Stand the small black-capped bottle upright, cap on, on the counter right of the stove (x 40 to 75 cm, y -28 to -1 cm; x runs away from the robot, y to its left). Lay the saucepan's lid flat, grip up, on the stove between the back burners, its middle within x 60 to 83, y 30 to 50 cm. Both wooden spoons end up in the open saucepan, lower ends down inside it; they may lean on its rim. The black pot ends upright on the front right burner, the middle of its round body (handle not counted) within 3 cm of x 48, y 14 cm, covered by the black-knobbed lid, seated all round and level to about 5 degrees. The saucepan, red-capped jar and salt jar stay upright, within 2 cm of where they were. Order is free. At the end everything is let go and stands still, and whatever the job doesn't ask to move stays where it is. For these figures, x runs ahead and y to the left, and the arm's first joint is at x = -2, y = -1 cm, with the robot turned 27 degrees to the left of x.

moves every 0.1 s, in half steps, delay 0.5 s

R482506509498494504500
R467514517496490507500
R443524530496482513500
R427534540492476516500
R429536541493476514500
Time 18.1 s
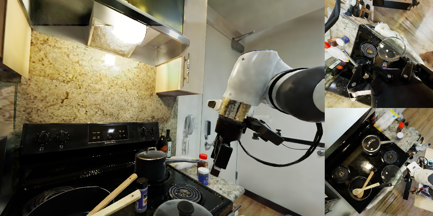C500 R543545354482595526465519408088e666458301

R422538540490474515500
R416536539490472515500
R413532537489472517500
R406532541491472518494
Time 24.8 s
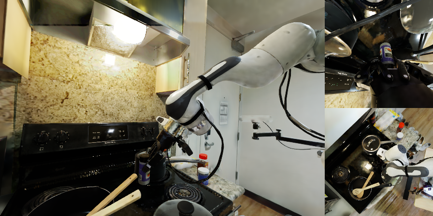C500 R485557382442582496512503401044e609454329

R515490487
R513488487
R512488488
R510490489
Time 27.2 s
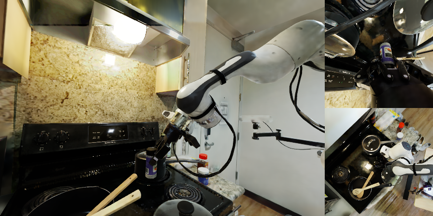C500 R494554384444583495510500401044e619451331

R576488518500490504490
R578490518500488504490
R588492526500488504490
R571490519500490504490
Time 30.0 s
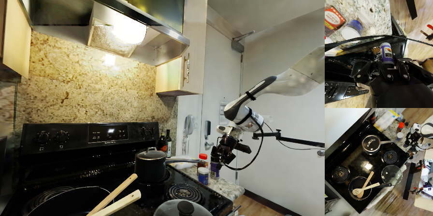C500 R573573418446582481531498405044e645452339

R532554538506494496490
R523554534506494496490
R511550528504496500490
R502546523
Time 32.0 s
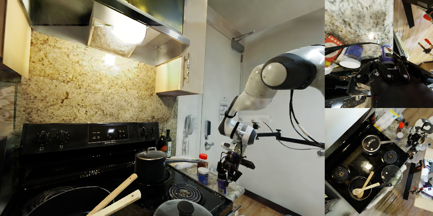C500 R585596424449583478537497407044e604461350

hold
hold
hold
hold
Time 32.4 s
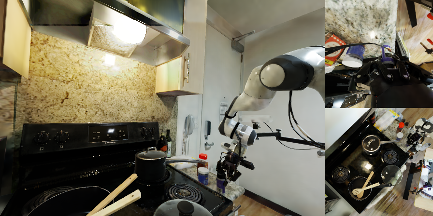C500 R584596426447582479537500407044e604462351

hold
R501500498498502499536
R501502498498502499536
R501502498498502499536
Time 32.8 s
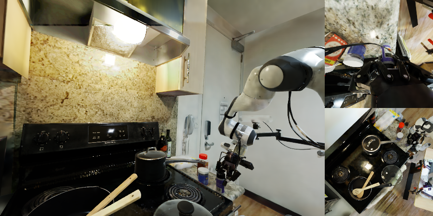C500 R584596426446582479537501407044e603462351

R503502499500502500528
R508480502500502500518
R514458503498500499508
R522428504
R527400504
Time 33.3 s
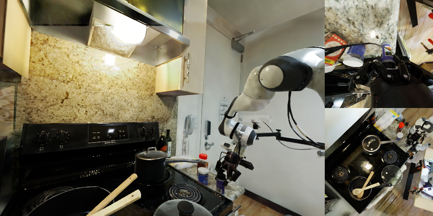C500 R583596426446582479537501407062e603462351

R511378496498500499500
R493368488500500500500
R453370473501500498489
R417376461504498500489
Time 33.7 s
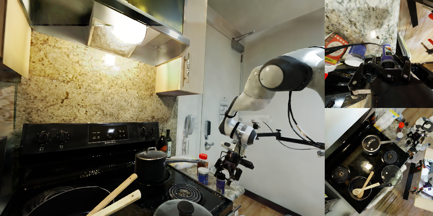C500 R585593428447582479537501407080e607460350

R389382450506498501484
R378388444508496502492
R377398451508496497488
R382410459510496494494
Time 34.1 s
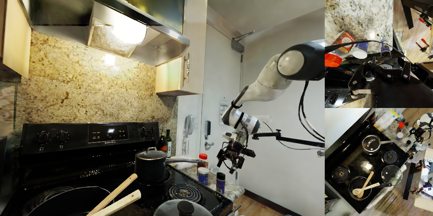C500 R589577429452585478538498408078e622455344

R393436474510496489492
R402454485509498487500
R409470495509498487500
R409484504507498486500
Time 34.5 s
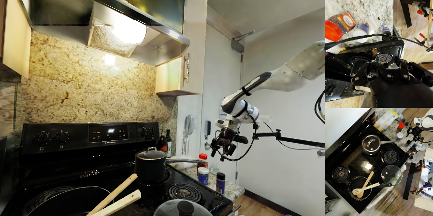C500 R572559423453586478541499409060e643451338

R406494509508496484500
R401500511508496484500
R394506512505498485500
R391508513504498487500
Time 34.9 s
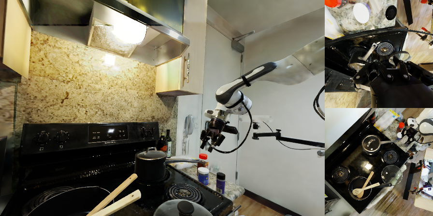C500 R556549419455587479543501410052e644451336

R392510516504498487500
R393512518505498485500
R393510518505496485500
R390510519505496485500
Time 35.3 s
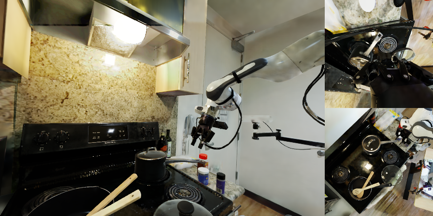C500 R543547419460590481546502411052e634451337

R390510524505498485500
R392510529505498485500
R394510535504498487500
R399510546504498487500
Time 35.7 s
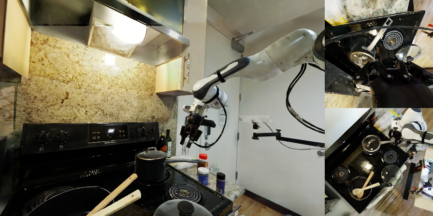C500 R528547421464591482548502412052e619453338

R404508555506498487500
R414508558506498487500
R431508549505500489500
R440508544504500491500
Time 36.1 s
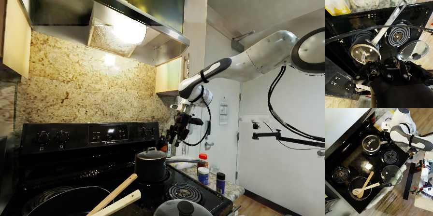C500 R513547422469593483550501413052e604458340

R449504540504502493500
R455500538504502493500
R459500533503502495500
R463500529
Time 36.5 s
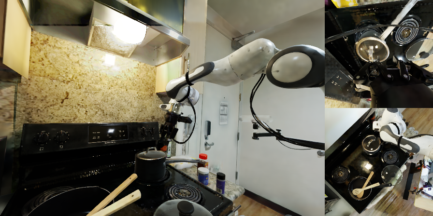C500 R502548429473595484552501415052e592466343

R467500522
R471500519502502496500
R471500517
R471500517
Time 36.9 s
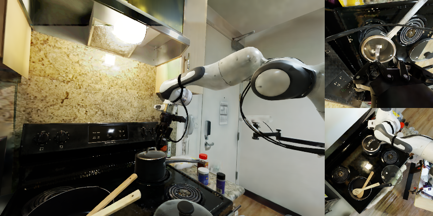C500 R497548433476596485553500415052e586472347

R473500518502502496500
R476500513
R480500508
R482500505
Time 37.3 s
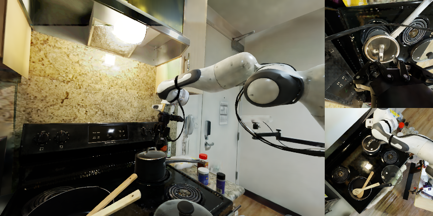C500 R495549436477596485553500415052e583475351

R484498501
R485498499
R487498500
R488500501
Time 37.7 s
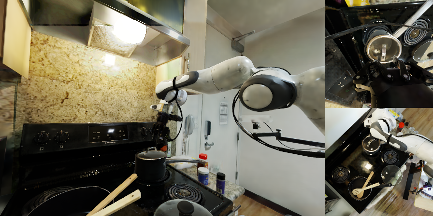C500 R494549438478596486554500416052e582478352

R493500501
hold
hold
hold
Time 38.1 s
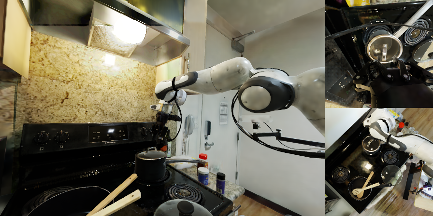C500 R492548438478596486553500415052e581479353

hold
hold
hold
hold
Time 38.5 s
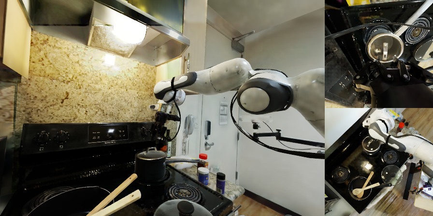C500 R491549438478597486553500415052e581480353

R496518496
R491534491500496500500
R486556488500494500500
R483570489500492500500
R485566495502494501500
R488556501503494504500
R493534505504496504500
R497516505504496506500
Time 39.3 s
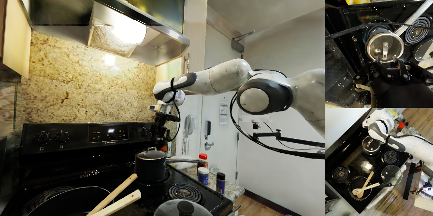C500 R490551437479597485553499415052e580481354

R497506505504496506460
R498504504504496506460
R498504504504494506460
R498504504504494506462
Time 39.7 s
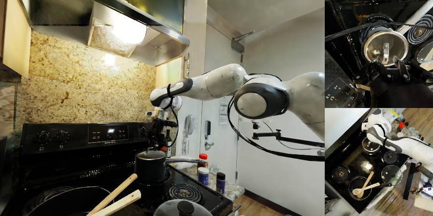C500 R488560436481597484554497416052e578483354

R500504500503496504473
R503502499503498504483
R503502499501498503483
R503502499502498501483
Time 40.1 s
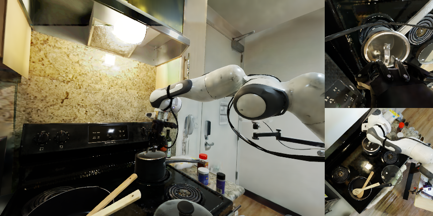C500 R488560436480597484554498416028e578484354

R503484499
R503464499
R500438496
R496414494
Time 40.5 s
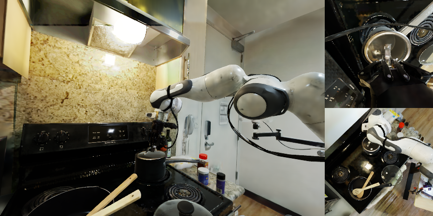C500 R488561436479596485555499417018e578483354

R497408492
R498414490
R504438496499504493490
R507460499499506493490
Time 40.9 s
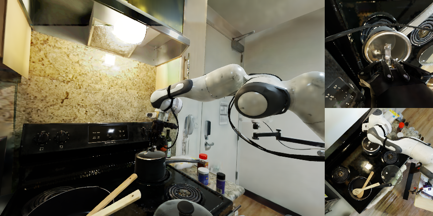C500 R488560436478596485556500417018e579482354

R511474501498506490490
R511478501498506490490
R511478501498506490490
R509476500498506490490
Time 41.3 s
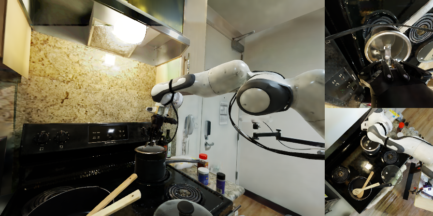C500 R486551435475596485558503419018e580481353

R504478500499506493490
R499482502
R495490502
R496498500
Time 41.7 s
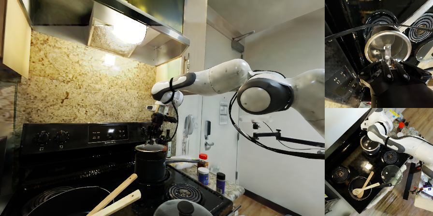C500 R486550435476596485558502418018e580480353

R496504503
R498506504
R499506502
hold
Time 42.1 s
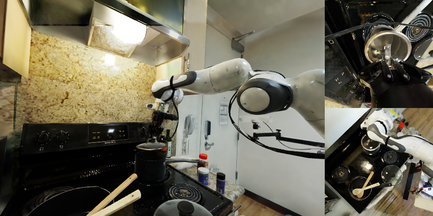C500 R487547435478597485555500417018e580480354

hold
hold
hold
hold
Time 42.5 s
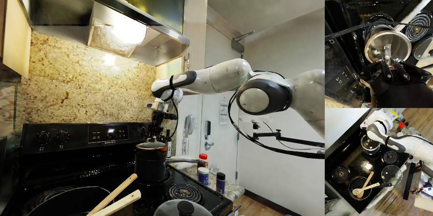C500 R487547435479597485555500417018e580481354

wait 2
R484498488500504500490
R468500475500508500490
R444500459500514500490
R426500446502520501490
R424502447502520501490
R419504447504522500490
R420506449504522500490
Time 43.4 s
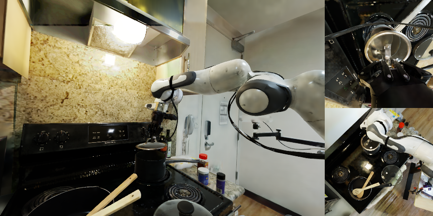C500 R486547434479597485554499416018e580481354

R422508455504524500490
R420508454504524500490
R417506455504524500490
R419506456505524498490
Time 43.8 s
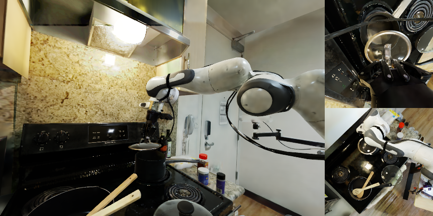C500 R476546425477596486547498412018e578482351

R419516456505526498490
R418530457505530498490
R421538461504530500490
R435560473506530501490
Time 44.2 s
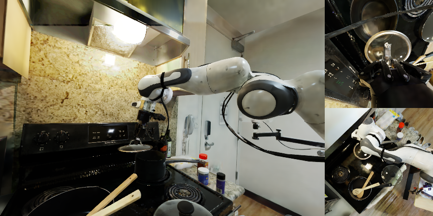C500 R465547416476596488537498407018e574484348

R451578482506530501490
R464588491506528501490
R479596497504526500490
R491600500503526499490
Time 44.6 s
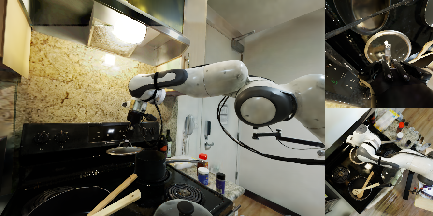C500 R454549408475596491525497403018e570489346

R499598502503524499490
R502594501503522499490
R503586499504518502490
R504576497504514502490
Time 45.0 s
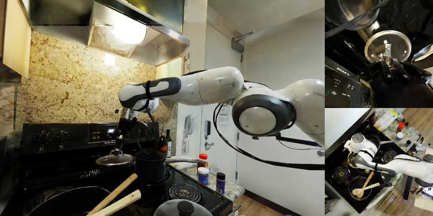C500 R447560405474597496512499401018e566494344

R504558497502510501490
R504546497502506501490
R503538499
R503534499
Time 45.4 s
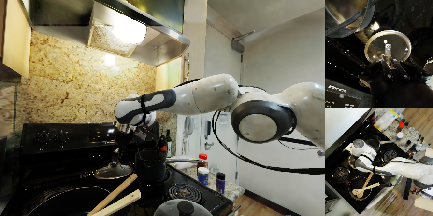C500 R447574406475597499502499400018e564497342

R501532498
R501528498
R501522498
R500522500
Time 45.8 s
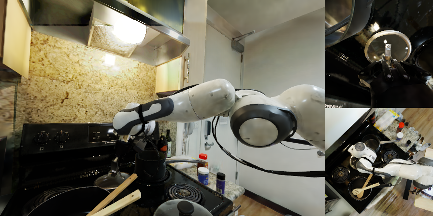C500 R447582406475597500499499400018e563499341

R502522501
R502524501
R502520501
R500514500
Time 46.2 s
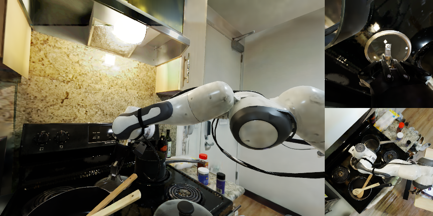C500 R447586405476597500499500400018e563500341

R500510500
R500506500
R500506500
R500506500
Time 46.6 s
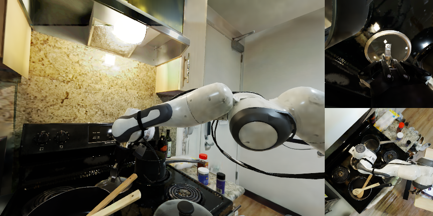C500 R447588405476597500498500400018e562501341

R503506499
R502504496
R504502496
R504502496
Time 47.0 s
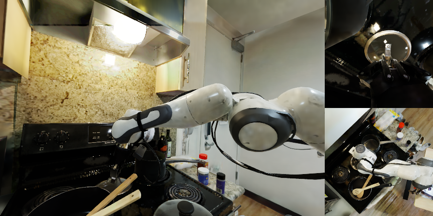C500 R447589406476597501498500400018e562501341

R504502496
R504500496
R504502496
R504502496
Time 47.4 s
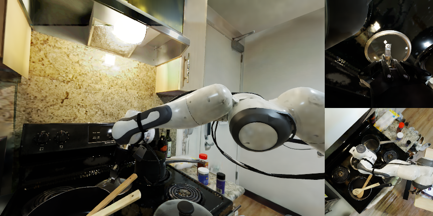C500 R447589406474597501497500400018e562501341

R504500497
hold
hold
hold
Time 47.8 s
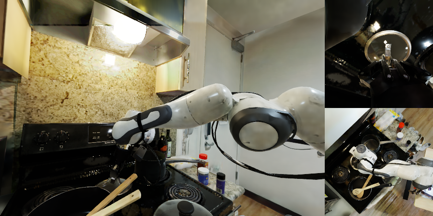C500 R447589406474597501497500400018e562501341

hold
R501502503500500500532
R501502503500500500532
R501502503500500500532
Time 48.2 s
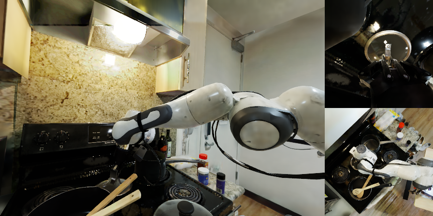C500 R447589405474597501497500400018e562500341

R501502503500502500522
R505476503500502500512
R511452501
R524420487500500500500
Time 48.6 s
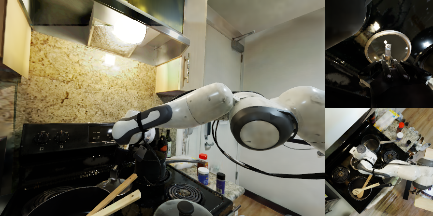C500 R447590405474597501498500400028e562500341

R537396474
R553386442500496500500
R565384414499494497500
R574388396499492497500
